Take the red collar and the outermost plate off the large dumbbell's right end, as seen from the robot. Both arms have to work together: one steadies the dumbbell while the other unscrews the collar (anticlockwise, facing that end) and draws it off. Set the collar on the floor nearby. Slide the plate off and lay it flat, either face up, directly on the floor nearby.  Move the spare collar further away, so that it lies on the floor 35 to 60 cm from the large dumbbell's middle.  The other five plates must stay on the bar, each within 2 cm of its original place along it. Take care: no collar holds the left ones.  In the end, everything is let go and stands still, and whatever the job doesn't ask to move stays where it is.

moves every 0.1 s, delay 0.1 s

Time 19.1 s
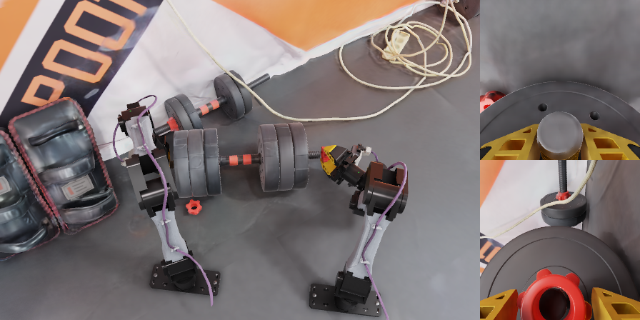C558 R561784441427499568498600499050 L439787429526597501492501600024

R499494500503500499490
R499496500
R499497500
R499498500
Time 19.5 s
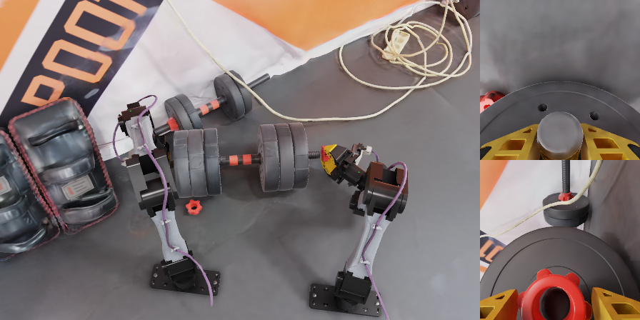C558 R561784441427498569498600501050 L439787429526597501492501600024

R499498500
R499498500
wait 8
R502499502501500495490 L500500500501500500490
R503499505501500490490 L500500501503500500490
R506500509501500483490 L500500501505500500490
R508503512501500478490 L500500501506500500490
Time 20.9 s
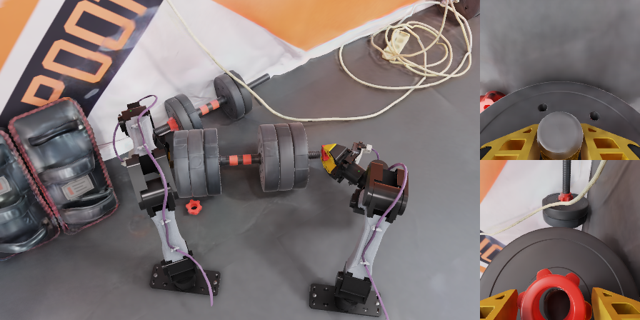C558 R562781442427501569506600504050 L439787429526597501492501600024

R510510512499500475490 L500500500508500500490
R511517511497501474490 L499500500509500500490
R511523509495501474490 L499499500509500500490
R510525508495501473490 L499499500509500500490
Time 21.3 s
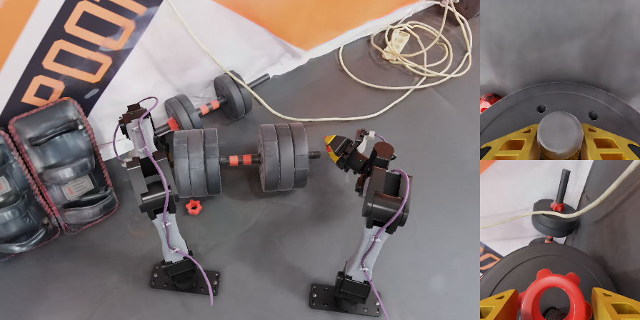C558 R565779448431516571532594510050 L439787429524597506492496600024

R509525507495500473490 L499499501510500500490
R507523507496499472490 L499499501510500499490
R506521507497499472490 L499499501510500499490
R506520508497499472490 L498499502511500499490
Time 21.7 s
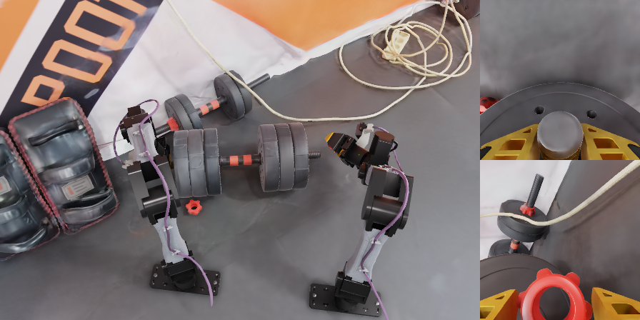C558 R567784453439535571557582508050 L439787429523597511492490599024

R506520509498499472490 L499499502511501499490
R507520510498499472490 L499499502511501499490
R507523511498499473490 L499499502511501499490
R508527512498499473490 L499499502511501499490
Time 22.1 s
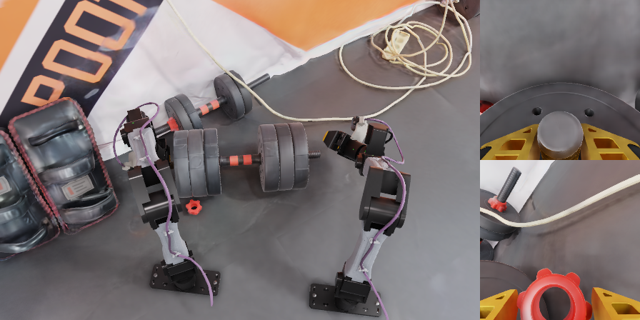C558 R569786457451549572577563510050 L439787429522596518492483598024

R508531512497500473490 L498499503511501498490
R509536513496500473490 L499499503511501498490
R509540513495500473490 L499499503511502498490
R510540513496500472490 L500499503512502498490
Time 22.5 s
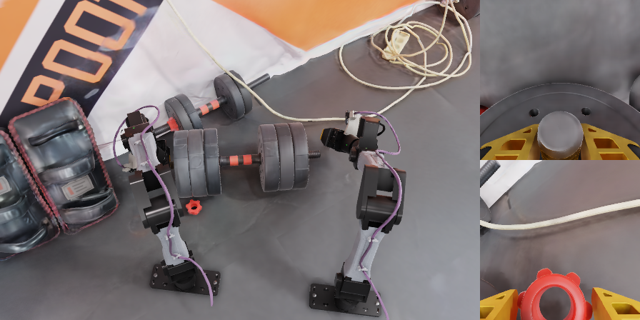C558 R570789462466558574591539512050 L439787429521595524492477597024

R510539514496501472490 L500499503512502498490
R511538514497501472490 L501499503512502498490
R510532510496501480490 L501499502510502498490
R509532506496501486490 L501499502508502498490
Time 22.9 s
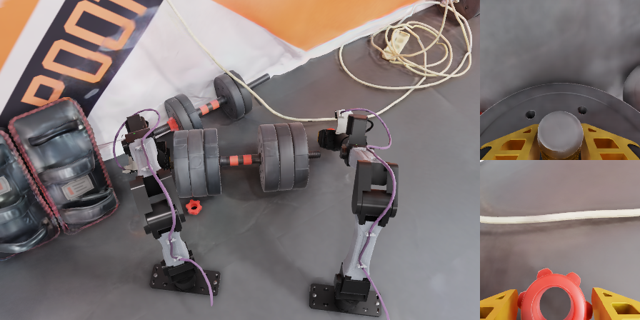C558 R571796466481565574598514512050 L439787429520593530492471595024

R509530505497501490490 L500499502508502498490
R506529505498500493490 L500499502507502498490
R503527506499499494490 L500499502507502498490
R501524506499499495490 L501499501506502498490
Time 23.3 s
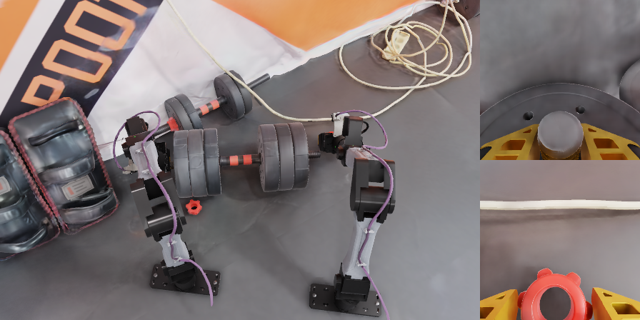C558 R573801467488568573599506511050 L439787429520592534492467594024

R501523506499499496490 L501499501505502498490
R501523505499500497490 L501499501504502498490
R501524505499500497490 L501499501503502498490
R501521505 L501499501502502499490
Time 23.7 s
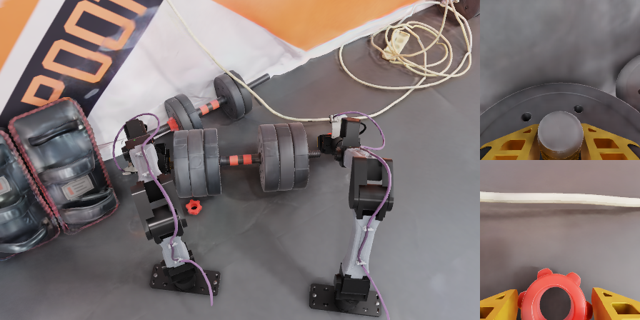C558 R573804468490568573599502511050 L439787430521590537492464593024

R501519504
R500517503
R500515503
R500515503
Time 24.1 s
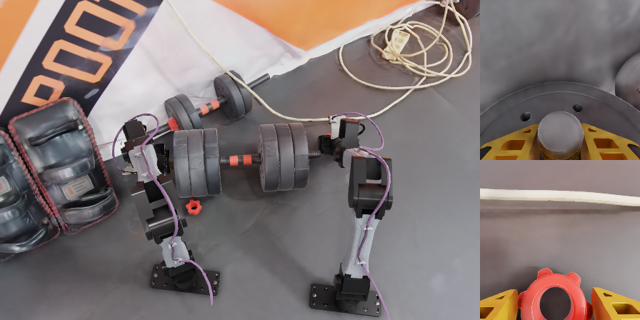C558 R573805468491568573599501511050 L439787430522590538492463593024

R500516502
R500514502
R500507501
R500500502
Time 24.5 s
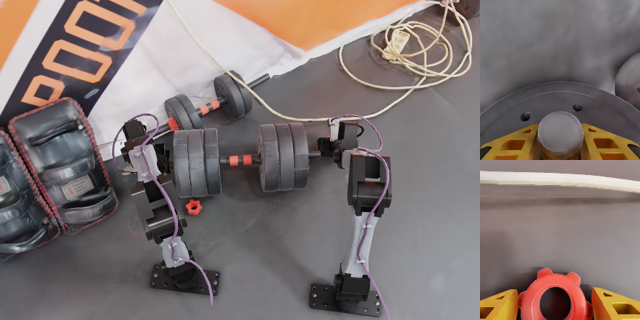C558 R573809468491569572599501511050 L439787430522590538493463593024

hold
hold
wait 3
R500500500500500500517
R500499500500500499517
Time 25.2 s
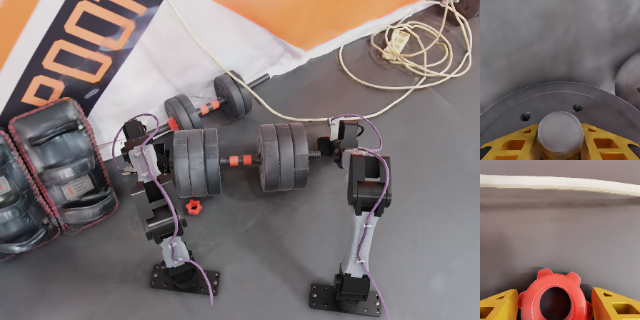C558 R573809469491569572599501511050 L439787430522590538493463593024

R500494498500500499515
R500488496
R499469490
R498449483498500499500
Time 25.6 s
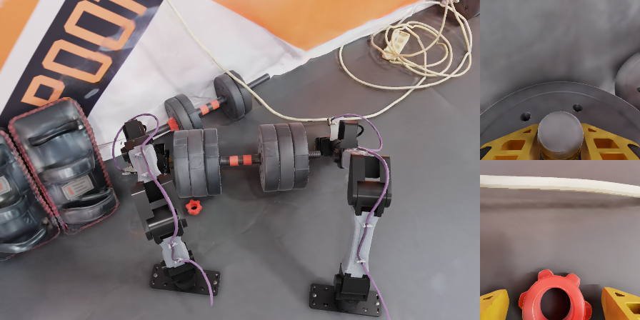C558 R573809469491569572599501511065 L439787430522590538493463593024

R495431476494501499500
R493420472492501497500
R489423468489501496500
R488436460484502496500
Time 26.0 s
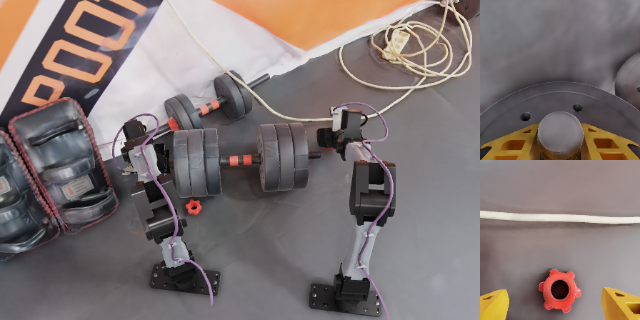C558 R571782466493570571599498512065 L439787430522590538493463593024

R488448452479503496500
R489453448476504496500
R485454445476505496500
R481453441477505496500
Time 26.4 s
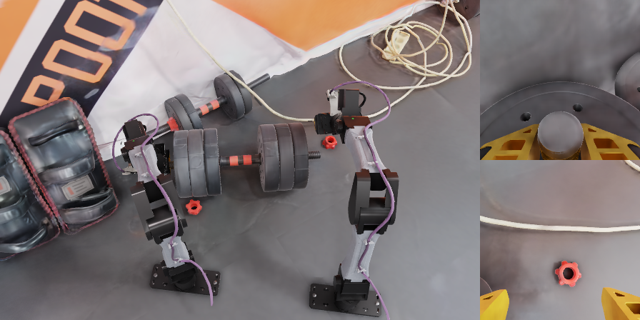C558 R566767461496578563599496512065 L439787430522590538493463593024

R476463441478505496500
R474474442479505496500
R477485446481506496500
R476495450482507496500
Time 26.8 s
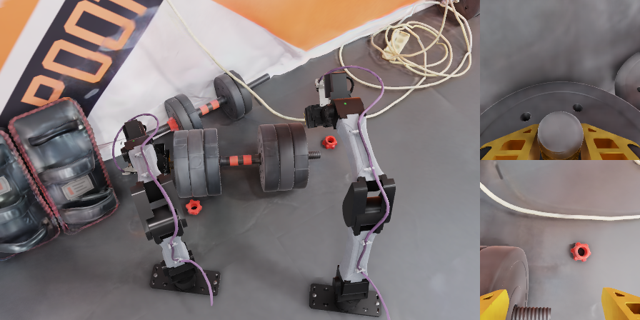C558 R554753452497584554599494514065 L439787430522590538493463593024

R475501455483507496500
R477503460484507496500
R486507468486506496500
R492511473487507496500
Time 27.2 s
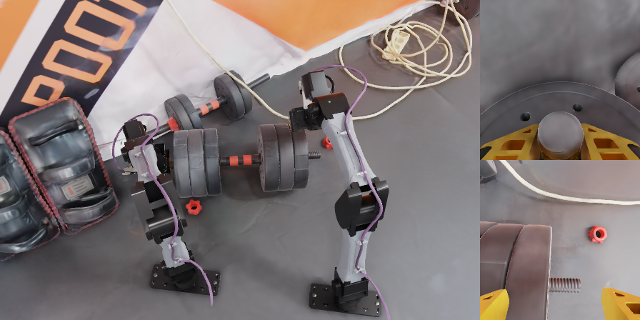C558 R543750444499588548599494514065 L439787430522590538493463593024

R494511476488507496500
R494509478490506496500
R492508479491505496500
R496507479492505496500
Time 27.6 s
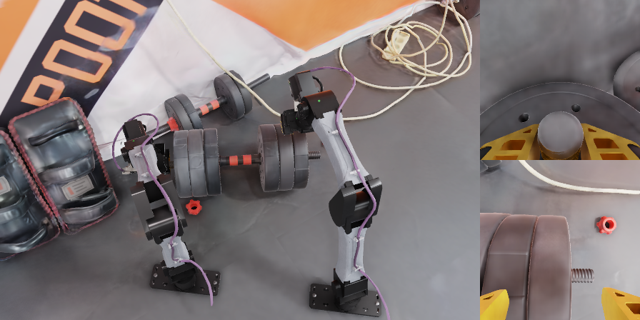C558 R538751442500590544599494512065 L439787430522590538493462592024

R499506482492505496500
R501506483492505496500
R501506483492504496500
R500507482492504496500
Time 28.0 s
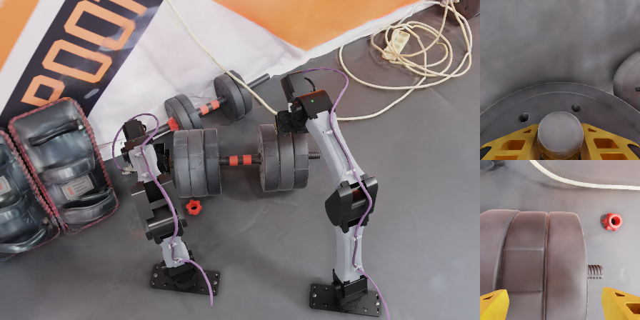C558 R535751441501590543599494511065 L439787430522590538493462592024

R501507482492504496500
R504507484493504496500
R507506485493503496500
R509506485493503496500
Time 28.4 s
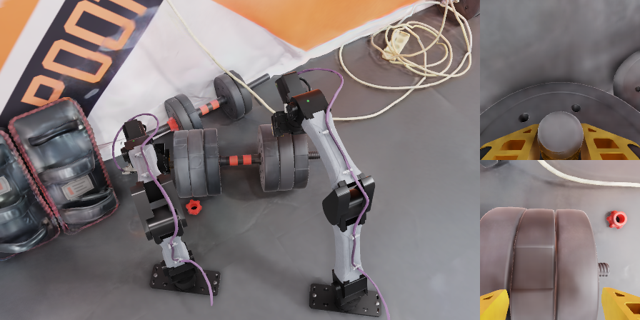C558 R533751440501591542599494511065 L439787430522590538493462592024

R509506485494503496500
R509506486494503496500
R508506487494503496500
R506505488495502497500
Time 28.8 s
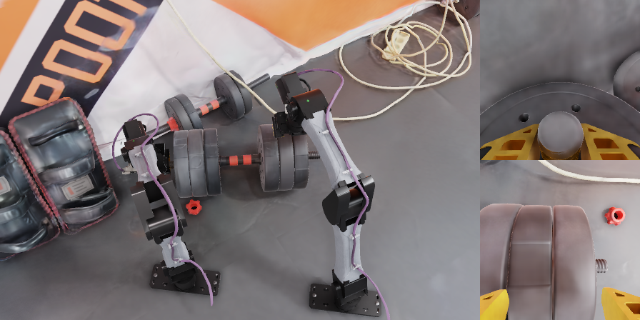C558 R534752439504592539599492509065 L439787430522590538493462592024

R504504492497501498500
R501502495
R501502497
R500500498
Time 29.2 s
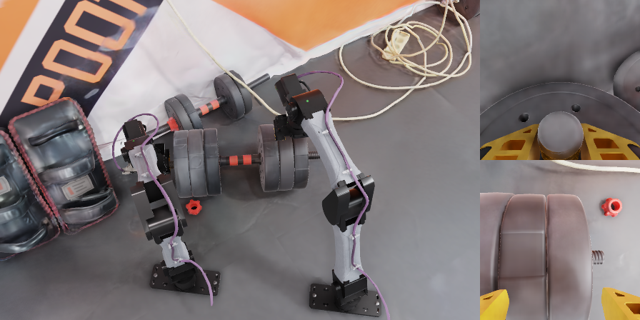C558 R535753437506593536599491508065 L439787430522590538493462592024

hold
R500497500
R500497500
R500497500
R500497500
R500496500
R500496500
R500496500
R500496500
R500496500
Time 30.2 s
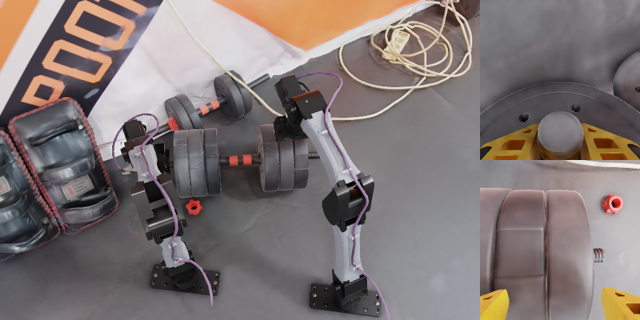C558 R535754437506593535599490508065 L439787430522590538493462592024

R500497501
hold
hold
hold
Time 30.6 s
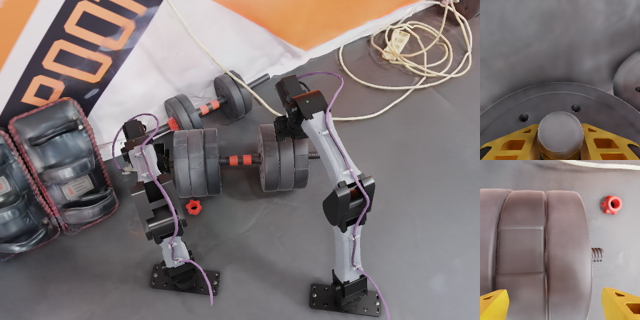C558 R535753436506593536599491508065 L439787430522590538493462592024

R501504502500500500460
R503509502500500500460
R503510502500500500479
R502508503
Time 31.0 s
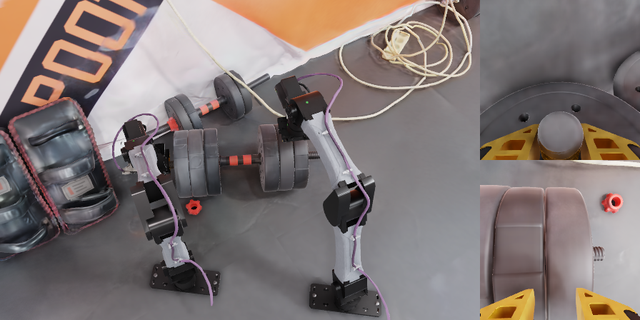C558 R536756435507594534599490508026 L439787430522590538493462592024

R500505505
R500506504501499501500
R504508502499500500500
R507512501497500498500
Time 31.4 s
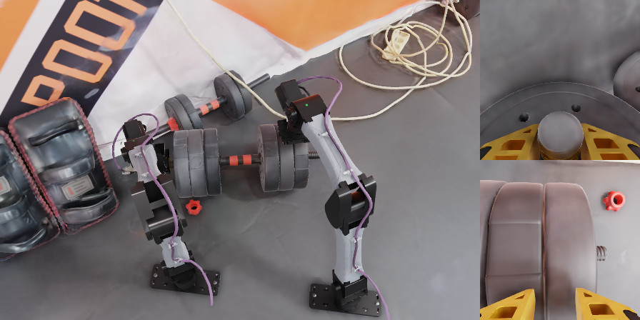C558 R536757435506593535599490508026 L439787430522590538493462592024

R512515499496501497500
R517517497494501495500
R524520496492502493500
R531522494490503491500
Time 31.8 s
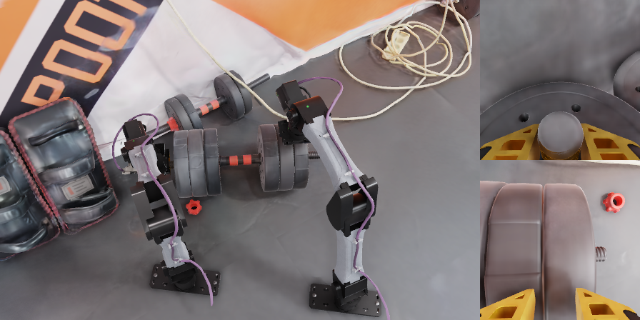C558 R537757436506593536599490508026 L439787430522590538493462592024

R536524493489504490500
R536523493489504490500
R536524492488504490500
R532526490487504493500
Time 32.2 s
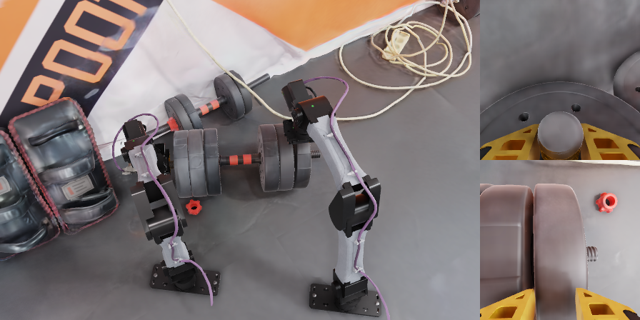C558 R541757436507593537599490506026 L439787430523590538492463592024

R528529488486504496500
R524532487485503500500
R522534486483503504500
R522534486483503502500
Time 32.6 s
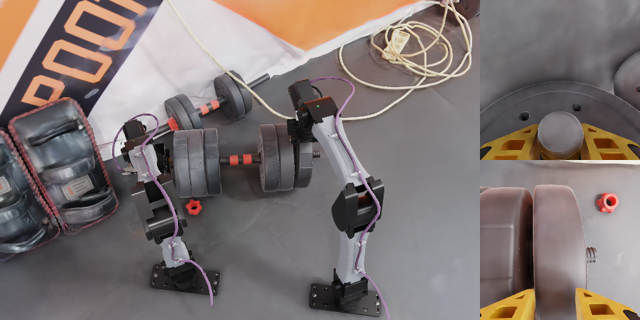C558 R541757436500593537600497506026 L439787430523590538492463592024

R519535485483503502500
R517536484483502503500
R515537484482502504500
R512538483481502506500
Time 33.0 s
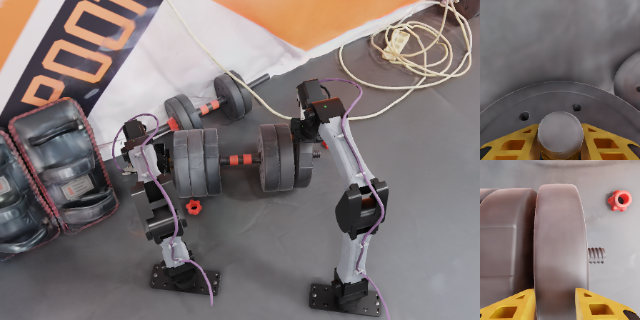C558 R541757436491593536600507507025 L439787430523590538492463592024

R512538483481502503500
R512539483481502500500
R512539483482501498500
R513539483482501497500
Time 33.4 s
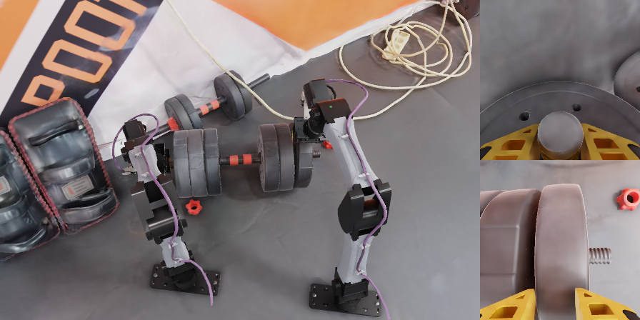C558 R541757436486592536599513506025 L439787430523590538492463592024

R512539483482501496500
R513539483481501496500
R513539483481501496500
R513539483481501496500
R513537484482501491508
R513536484483501487508
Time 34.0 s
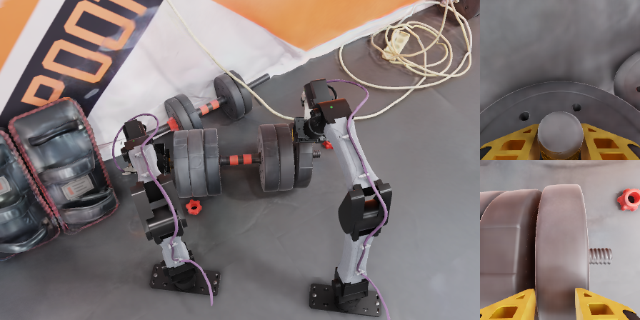C558 R541757436485592536599514507027 L439787430523590538492463592024

R514534485483501482506
R517533486484501478500
R517531488485501474500
R516529490487501470500
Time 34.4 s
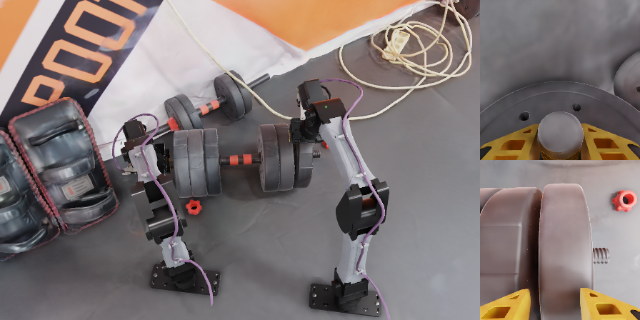C558 R541757436495593536600503508033 L439787430523590538492463592024

R517528490487501475500
R518527490487502482500
R516527490487502488500
R515526490487502490500
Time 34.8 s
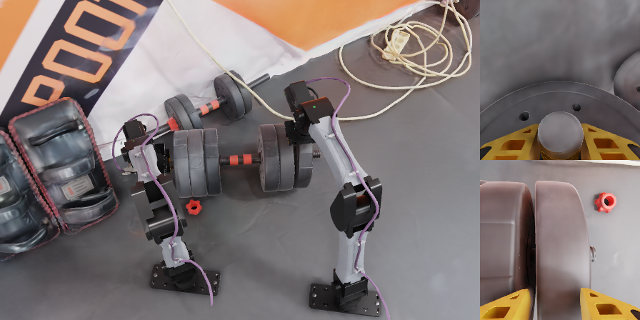C558 R541758436508593536599489508033 L439787430523590538492463592024

R514526491487502491500
R513526491488502492500
R513525491488502492500
R513525491488502493500
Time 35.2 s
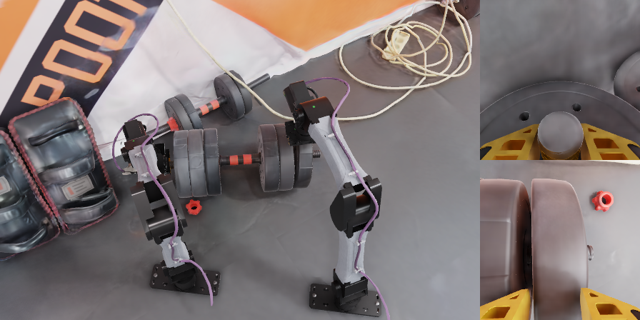C558 R541758436509593536599488508033 L439787430523590538492463592024

R521523494489503494521
R528521496491503495521
R529519498492503496511
R522521497493502500500
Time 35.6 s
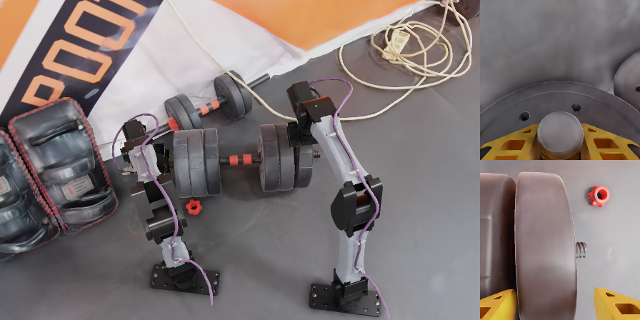C558 R544759435508594533599489507054 L439787430523590538492463592024

R522524495492503501500
R522526494491503501500
R522527493490503500500
R523529492489503499500
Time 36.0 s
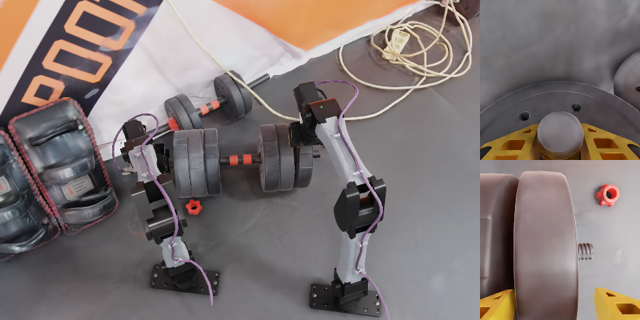C558 R544760435501594533600496507054 L439787430523590538492463592024

R523531491489503499500
R523532491488504499500
R524531491488504497500
R524530491488503494500
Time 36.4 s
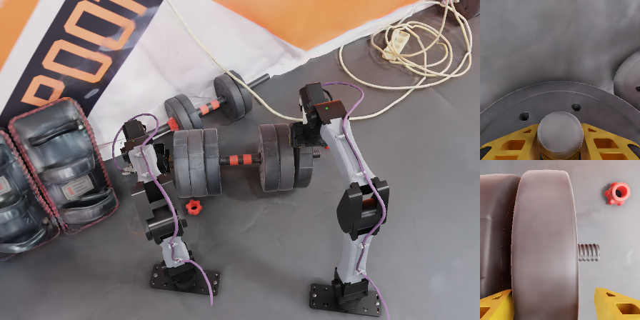C558 R544761435494594533600504507054 L439787430523590538492463592024

R524529491488503492500
R524529491489503491500
R524529491489503491500
R524529491489503491500
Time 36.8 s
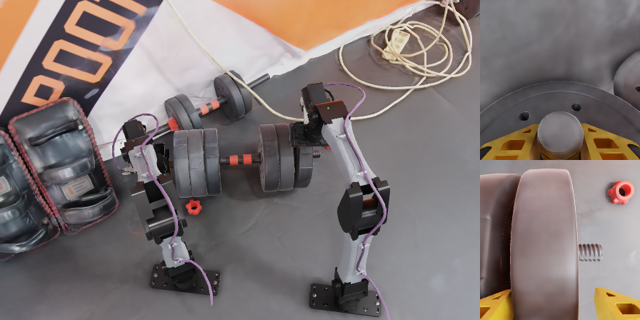C558 R544761435493594533600505507054 L439787430523590538492463592024

R524529491488503491500
R524529491488503491500
R524529491488503491500
R509516493494501497460
R495504495500498502460
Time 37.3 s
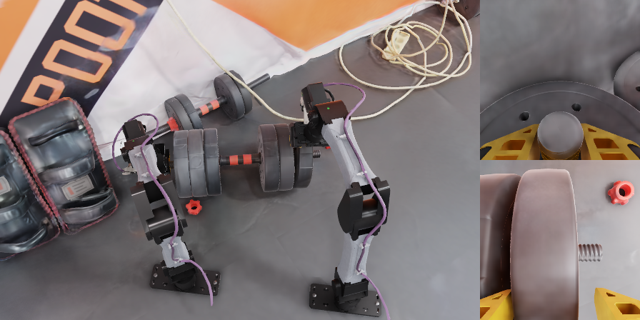C558 R543761435490594532599507508043 L439787430523590538493462592024

R503492503507501498460
R506479510512502497460
R511469515516503494460
R516459520520505491490
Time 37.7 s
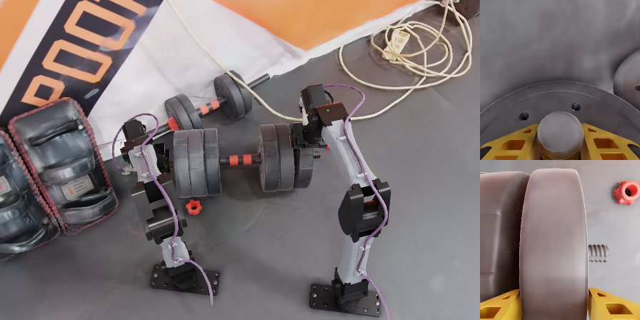C558 R543761434490594533599507509043 L439787430523590538493462592024

R518458520521505489490
R520457520521506488490
R521457520521506488490
R522458520521506489490
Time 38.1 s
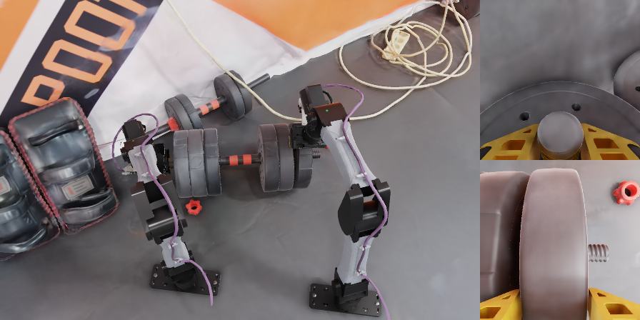C558 R542761434491594533599507508043 L439787430523590538493462592024

R522458520521506489490
R522458521521506489490
R521458520521506489490
R521458520521506489490
R522458520520506489490
R520459520520505490490
R517459521519504493490
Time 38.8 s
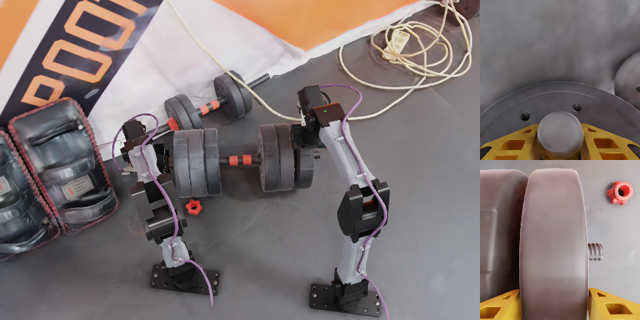C558 R545762434498594534600499508043 L439787430522590538493463593024

R511460521519504497490
R509460521519504498490
R510460521519504498490
R515462521518504499490
R521465521517503499490
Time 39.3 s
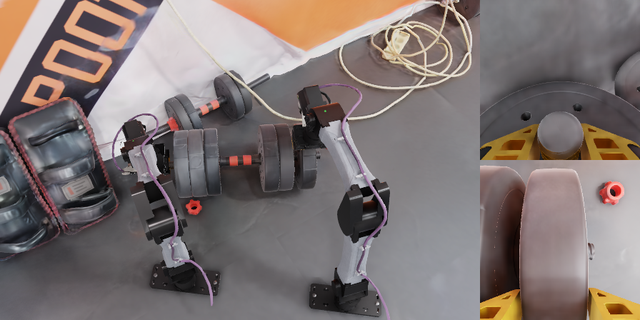C558 R545762434500594534600497509043 L439787430522590538493463593024

R531467521516503500490
R537470520515502502490
R540473518514501502490
R539476516512499501490
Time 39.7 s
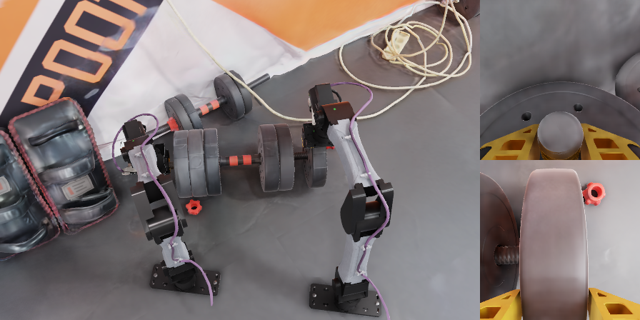C558 R557761436503594534600495505043 L439787429522590537493463593024

R525477514512498502490
R517481512511497503490
R508485510509495506490
R501488510508494508490
